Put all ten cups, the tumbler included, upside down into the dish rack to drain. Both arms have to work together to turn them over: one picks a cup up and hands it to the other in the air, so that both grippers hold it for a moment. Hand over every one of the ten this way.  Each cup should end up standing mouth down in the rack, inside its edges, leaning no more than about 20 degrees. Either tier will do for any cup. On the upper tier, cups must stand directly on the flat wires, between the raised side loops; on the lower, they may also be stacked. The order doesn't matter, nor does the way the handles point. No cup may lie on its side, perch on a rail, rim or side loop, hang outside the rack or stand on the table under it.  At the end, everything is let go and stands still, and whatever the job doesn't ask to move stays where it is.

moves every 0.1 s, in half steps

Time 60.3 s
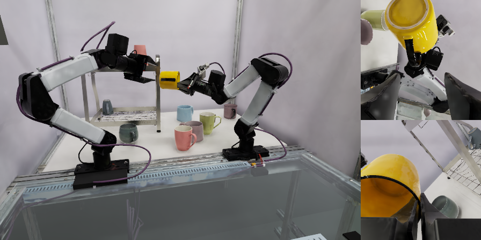C517 R495541533412472538511566574003 L475525502551526582522404517058

R494484477511492517497 L508516497499498488500
R494488477511492517497 L508518497499498488500
R494492479508492517497 L509520495499500488500
R495498484505494513497 L508516497498500491500
R499498486504494512497 L503510500
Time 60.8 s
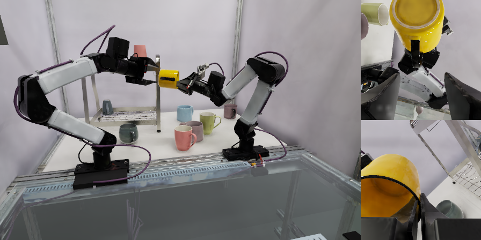C517 R494539531412466534506563577003 L476527501552524582515403519058

R500496484505496509497 L501508502
R502498486503496508497 L501510502
R500504487502496506497 L501512502
R500502490502496506497 L501512502
R499498493502498506497 L501510502
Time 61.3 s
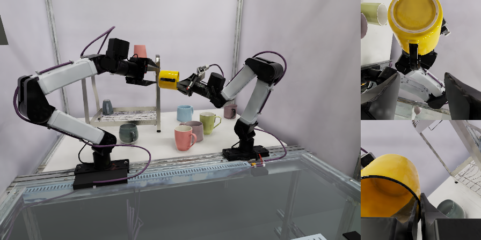C517 R494541530412465533504564577003 L476527501552524582514403519058

R502490493503498508497 L501504502
R503484495505500506497
R504488499
R501496502
hold
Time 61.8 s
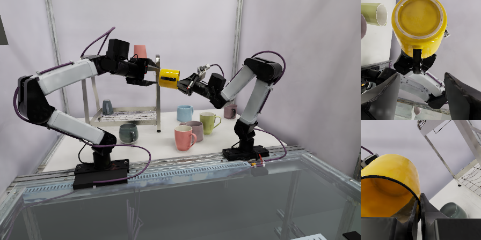C517 R494539529413461532501562578003 L476527501552523582514403519058

hold
hold
L509490511509494495500
L517476522520490490500
L541484526523490487500
L552492530522492486500
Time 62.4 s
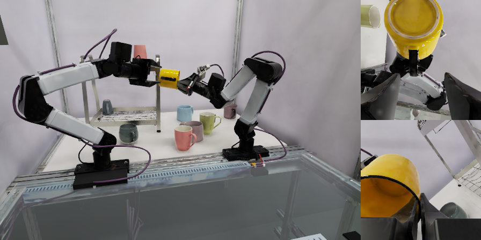C517 R494539529413461532501562578003 L480527502552516584510401512058

L547496527517492489500
L537502532511494494500
L526498530508496497500
L521498527506498498500
L520508522
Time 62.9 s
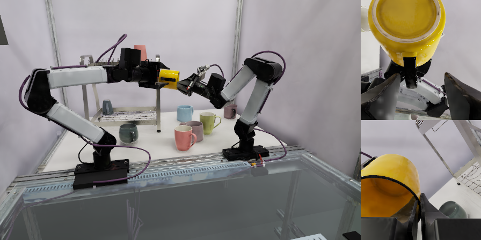C517 R494539529413463532502563578003 L488529506552511585508401508058

R501496502 L516514518500502503500
R501494502 L512514516
R501494502 L507512515498502504500
R501496502 L505510513
R501496502 L503512510497500505500
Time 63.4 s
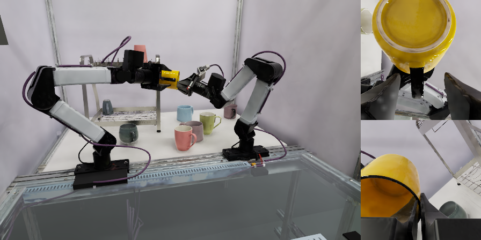C517 R494539529413463532502563578003 L489531509551512585509401509058

L502512506497502505500
L501508504498502504486
L501506504498502504486
L501508504498500504490
L501508504
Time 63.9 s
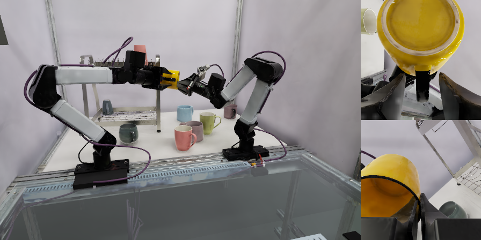C517 R494539529413462532502563578003 L490533510551514585511401510044

L500506503
L500504503
L497504500498500501485
L496502495498500501485
L496500495498502501460
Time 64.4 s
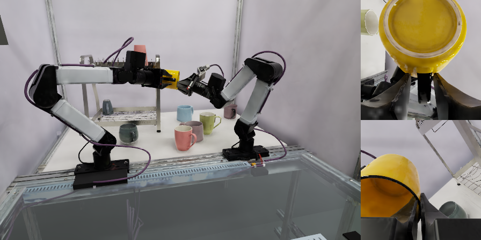C517 R494539529413462532502563578003 L490534510551515585511401510025

L498500494498502501469
L496500495498500501480
L496502495498500501488
L496502495498500501488
L496502495498500501488
L496502495
L496502495
L498502497
L498502497
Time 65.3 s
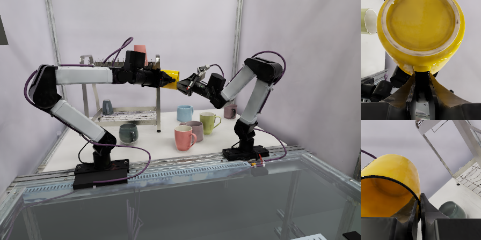C517 R494539529413463532502562578003 L490533510551515585511401510012

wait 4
R492516493498494494497 L506478498505504493490
R484536490495490487497 L513456495510508487490
R476554483491486479525 L521434494514510479490
R471572479489482473525 L528410491521514471490
R488574484489484473522 L524410491519512472490
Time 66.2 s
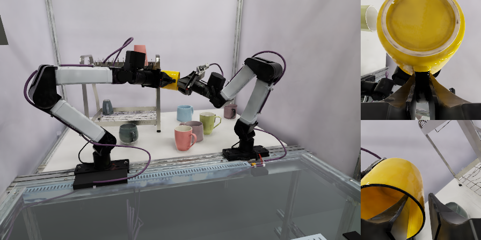C517 R493538528412462530500561579026 L491534509553516583512401511012

R506584485486488473500 L513406497521508471490
R537588489483492472500 L498402501522504470490
R565592489482496471500 L488400501523504471490
R561590490481496472500 L487400500523504471490
R547598489473498463500 L476402501525502473490
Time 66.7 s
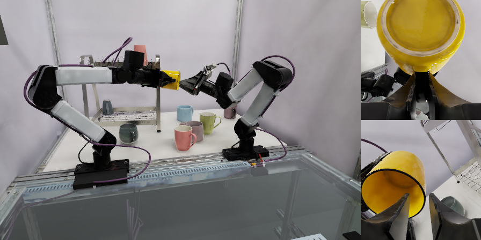C517 R503538527412462528501558581027 L490533509556515582511401511012

R531612491463500453500 L470406501526502477490
R520632497452506441500 L462418504526502487490
R515644503447512435500 L458428508528500496490
R506656511440516427500 L459438509530500509490
R504658518441520424500 L459444512534500517490
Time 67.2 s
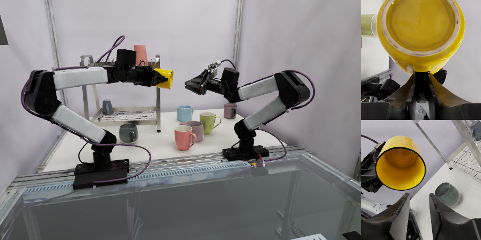C517 R509540525410478537514567573027 L481533511552516584516402509012

R507658512442522423500 L457446513537500524490
R514658505445522424500 L456440515539500528490
R521652504446524425500 L456436515541500529490
R528644501449524425500 L457434516543500529490
R534636498450524427500 L454438519543500532490
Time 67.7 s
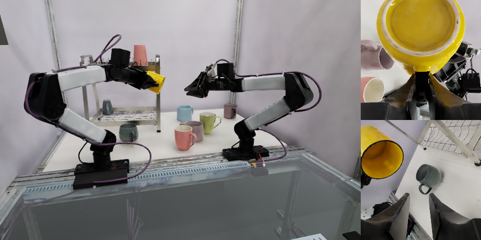C517 R510549527414511550541575552027 L470538514545524586539408505012

R538632496452524429500 L452444520542498534490
R541632494452524429500 L450450521540498538490
R544630491450524430500 L449452522538498539490
R546624487450524433508 L449452525538498539490
R549618485450524433508 L447452526539498540490
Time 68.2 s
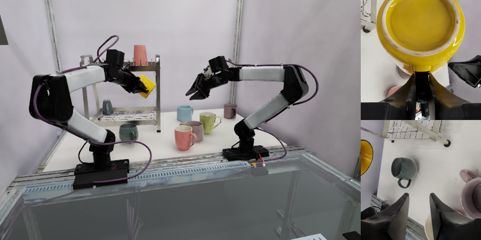C517 R512556529429542557565570530031 L458545516534532588563422504012

R554616481451522434510 L448454528539498540490
R557610478451522434505 L447456529538498542490
R560606476449522435500 L446462532536498543490
R561602470451522437500 L445470533535498544490
R562598469451522437500 L443476534533498545490
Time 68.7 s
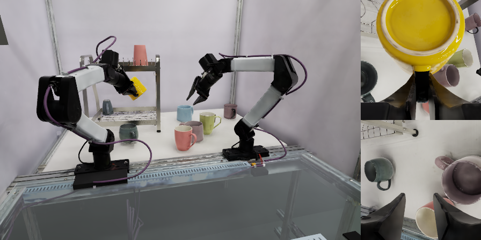C517 R515564531450567554582556506038 L446548518522535591581442503012

R567596465451522437500 L444482536531498547490
R570590463451522437500 L443486537530498548490
R572584462451522437500 L444484539531498547490
R573582460449522435500 L441480541533498545490
R578580460448522437500 L439476545534498547490
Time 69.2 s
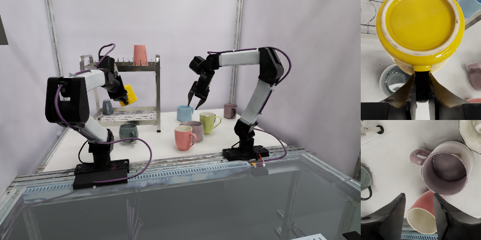C517 R518571532473586544592537485038 L434558519510541591594466505012

R579574458449520438500 L443466547537500544490
R582568456452518441500 L450456549538500542490
R579558455457516445500 L458452551538502536490
R574550455464510454500 L473444547538502526490
R572544456465510456500 L476444544537502522490
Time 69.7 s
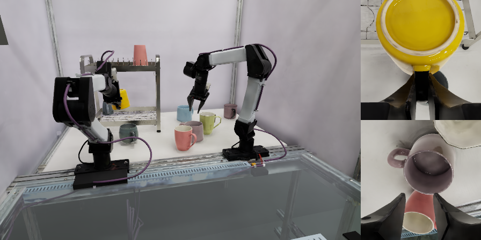C517 R521577532491594532594519472038 L426563521502541591599485505012

R571540457467508458500 L479442542536502520490
R569540458467508458500 L476442541535500518490
R568540457467508458500 L476442541534500517490
R569538456467506458500 L479444542535500516490
R568534457468506459500 L479444542535500516490
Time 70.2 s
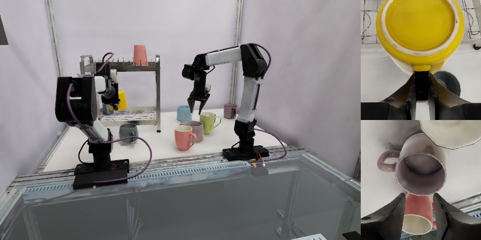C517 R523579532499597525593510466038 L423564522499539592600494504012

R568534457466506460500 L480446539534500514490
R567532455469506461500 L484440538533500512490
R564528455472504464500 L487436538533500510490
R560524453474500467500 L493434536533502507490
R558522454475500469500 L494436535532502505490
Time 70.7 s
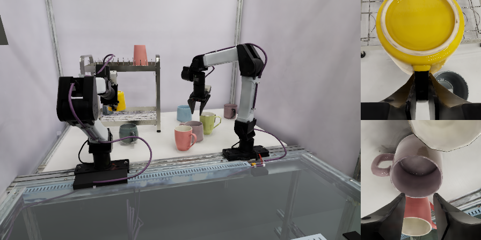C517 R524580532504598522593505463038 L421565522497539592600498504012

R558522454477498470500 L494436535534500504490
R557522456477498470500 L496436537534500504490
R555520457478498472500 L496438534532502502490
R550516460480498475500 L496440531530502502490
R544512465484498480500 L497446525527502502490
